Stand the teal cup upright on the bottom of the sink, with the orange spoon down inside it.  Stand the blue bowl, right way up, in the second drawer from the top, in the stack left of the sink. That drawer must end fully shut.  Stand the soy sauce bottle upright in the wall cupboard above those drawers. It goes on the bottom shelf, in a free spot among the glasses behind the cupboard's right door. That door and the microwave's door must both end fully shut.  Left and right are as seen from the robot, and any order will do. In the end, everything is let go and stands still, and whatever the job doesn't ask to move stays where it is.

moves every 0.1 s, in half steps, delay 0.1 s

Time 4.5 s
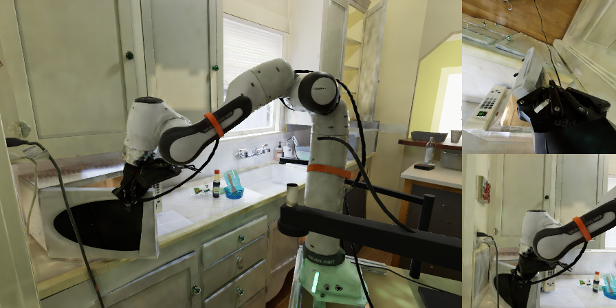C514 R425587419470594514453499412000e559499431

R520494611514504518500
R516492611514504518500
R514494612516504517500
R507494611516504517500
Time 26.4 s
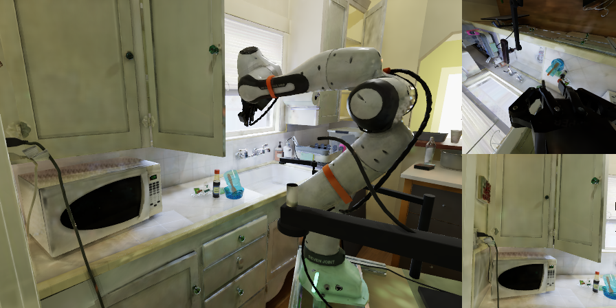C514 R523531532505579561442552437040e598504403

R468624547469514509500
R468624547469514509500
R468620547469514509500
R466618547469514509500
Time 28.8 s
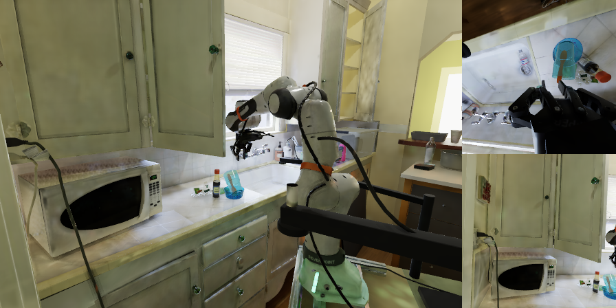C514 R516591595498597525413511452040e563507470

R444586502470502506500
R448578490471500504500
R449578487471500504500
R448574481472500506500
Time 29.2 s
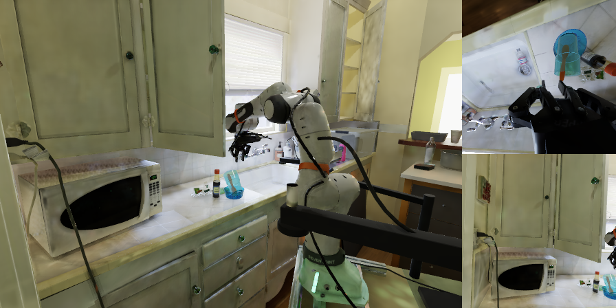C514 R514595601498598522411508455040e560512477

R449574478472500506500
R450572476474498505500
R451572473474498505500
R450570470474498505500
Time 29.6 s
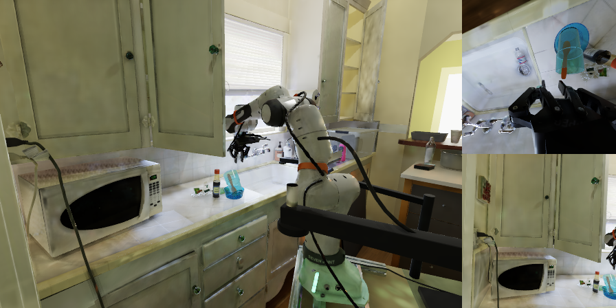C514 R513597605497598520410506456040e559515481

R450570470474498505500
R451570467474498505500
R451568462474498505500
R453566457475498507500
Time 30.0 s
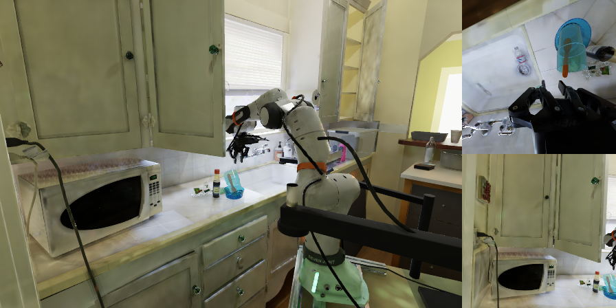C514 R512598608497598519410505457040e558518484

R454562455476498506500
R455560452476496504500
R456558449476496504500
R455558447476496504500
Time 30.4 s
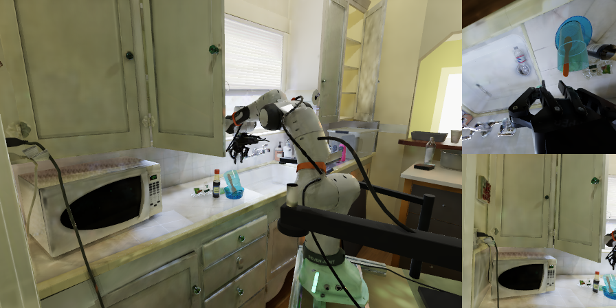C514 R512599608496598518410504457040e557519485

R462552458480496504500
R475536472487496501500
R487518486494498501500
R497502493
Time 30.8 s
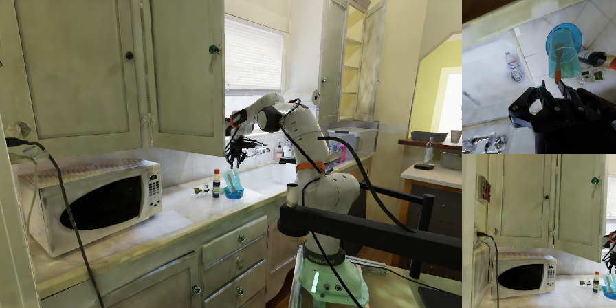C514 R507607603495599509410499456040e556521487

R501492497
R504492498
R504494498
R505498496
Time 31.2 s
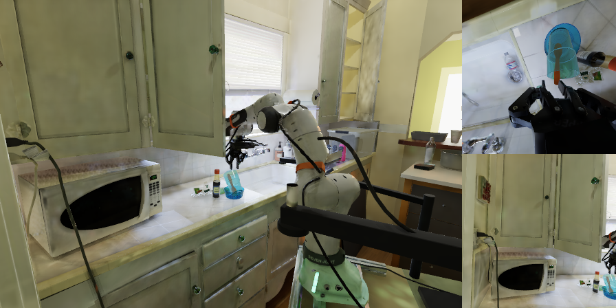C514 R506607603494600508410498455040e555522487

R505498496
R505498496
R505498496
R505498496
R505500496
R505500496
R503502497
R501502497
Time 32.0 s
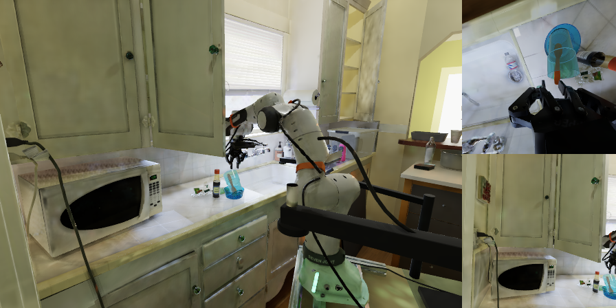C514 R506606602494600508410498456040e555521487

hold
hold
hold
hold
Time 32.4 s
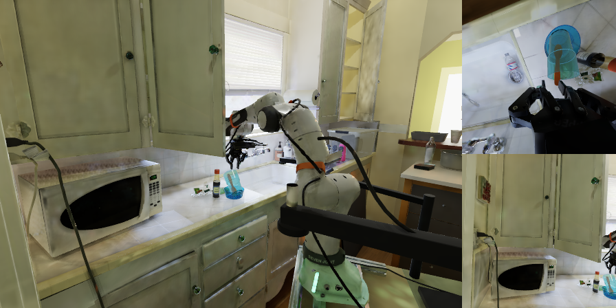C514 R507607602494600508410498456040e555521487

hold
R503518497495500498500
R504534494491500495500
R504536494489500494500
R505540496489500494500
R504540500489500494500
R503534503491500493500
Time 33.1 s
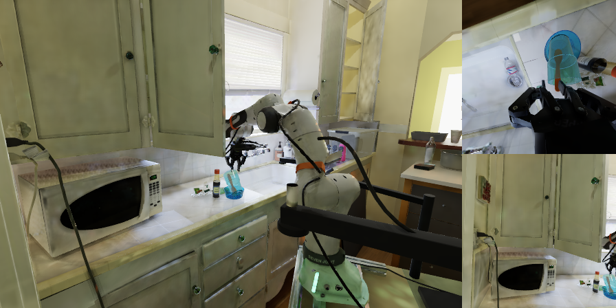C514 R508611599497600503410498456040e555522488

R501526508493500494500
R502522510494500496500
R502520510493500494500
R504520509493500494500
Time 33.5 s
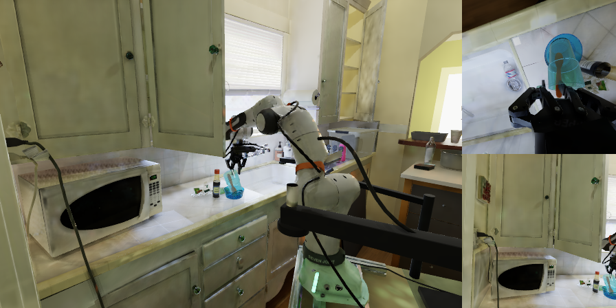C514 R509614597498600499410498456040e555523489

R502522510493500494500
R503520512494500496500
R502516514496500495500
R500510515
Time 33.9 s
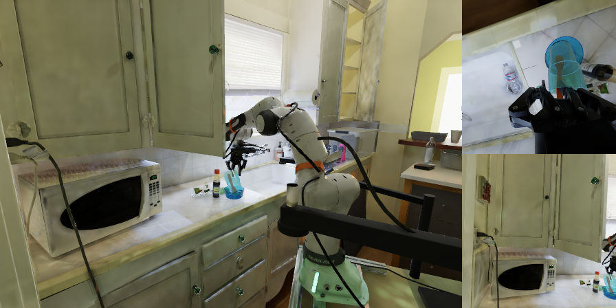C514 R509616596500600496410498456040e554525490

R500508515
R498506516
R500506515
R498504516
